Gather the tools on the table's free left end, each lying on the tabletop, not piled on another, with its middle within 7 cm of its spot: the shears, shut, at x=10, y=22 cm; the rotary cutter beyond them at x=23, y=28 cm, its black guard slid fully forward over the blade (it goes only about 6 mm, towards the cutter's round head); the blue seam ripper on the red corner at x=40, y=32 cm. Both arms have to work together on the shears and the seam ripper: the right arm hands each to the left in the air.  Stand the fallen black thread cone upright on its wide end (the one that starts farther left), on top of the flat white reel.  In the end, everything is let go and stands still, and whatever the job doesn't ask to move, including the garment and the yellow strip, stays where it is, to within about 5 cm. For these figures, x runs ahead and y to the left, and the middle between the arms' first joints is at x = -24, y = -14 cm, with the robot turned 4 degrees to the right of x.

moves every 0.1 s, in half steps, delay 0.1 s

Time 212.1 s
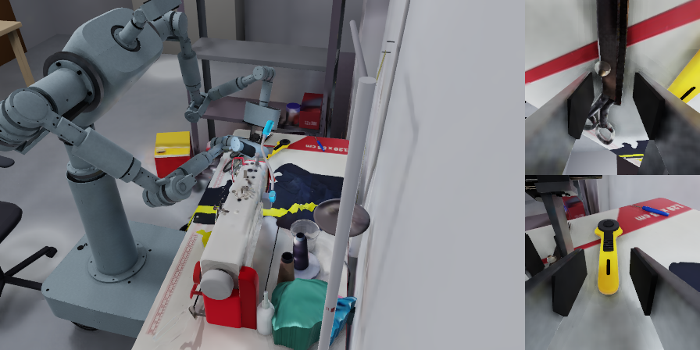C537 R508729601556549567577500436045e431681467 L495738617482594471586500448041e435704658

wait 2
R500514502 L502470500
R501530504 L504438499
R501532504500498502495 L554444478508510492500
R501526504500498502495 L597462461517520485500
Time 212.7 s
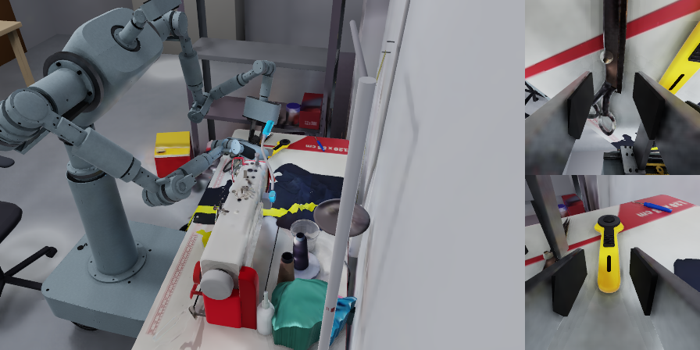C537 R508732602556548568577500437045e431681468 L495733617481594471586501448041e438704657

R502520501e490508509 L590478463515520488495e592472466
R500514502e486510510 L567490473512514491495e564480467
R500510502500502500495 L533504483505506497500
R500502500500500500495 L509514496
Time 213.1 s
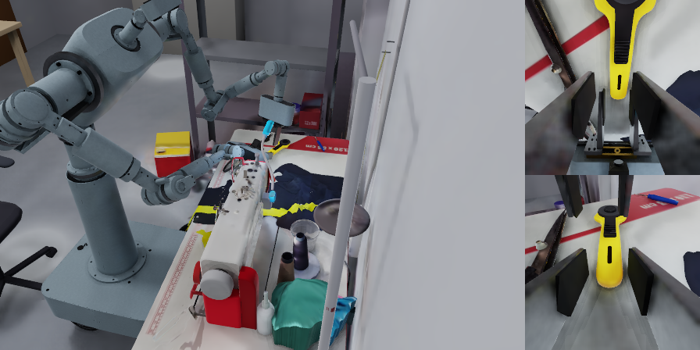C537 R508737602555549568578500437040e430682469 L513728610486598484578500438037e456699652

R498500500500500502494 L500512500
R500500500500500500494
R500500500500500500494
R500500500500500500494
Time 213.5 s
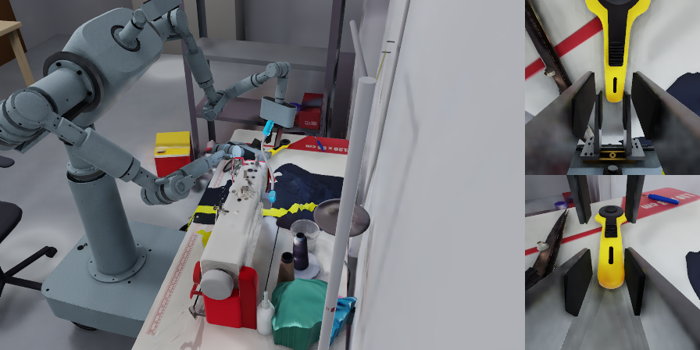C537 R508737603554549568578501437033e429682470 L513729609486598484578501438037e456698652

R500500500500500500494
R500500500500500500494
R500500500500500500494
R500500500500500500495
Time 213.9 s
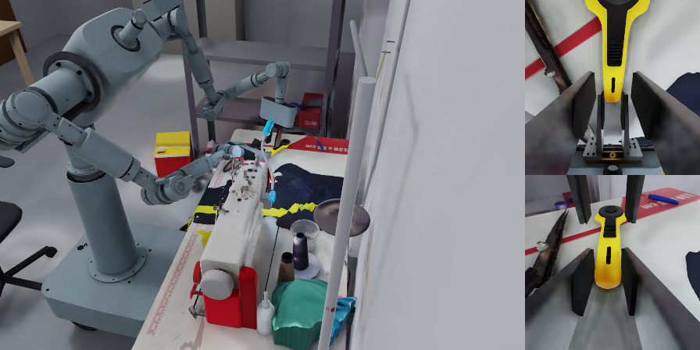C537 R508737603555549568578501437027e429682470 L513729609486598484578501438037e456698652

R500500500500500500495 L495514495500504500471
R500500500500500500507 L491530490500506500471
L492528494500504500488
L495520497
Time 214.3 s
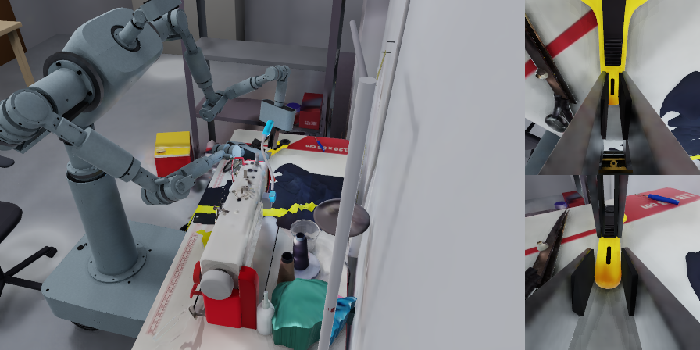C537 R508737603555549568578501437026e429682470 L512733608486598484577500436009e455699652

L498516499
L498514500
L503508505
L508502508
